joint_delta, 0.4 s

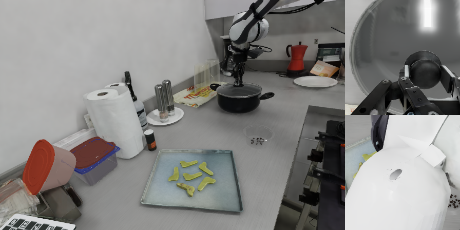R joints -41 40 11 -89 -9 129 -28, 596 -373 153, 0 1 -100, -3 100 1, 47. Camera 251 594 488, 60 -66 -45, -77 -62 -13

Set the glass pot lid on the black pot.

R505508495510497499505459
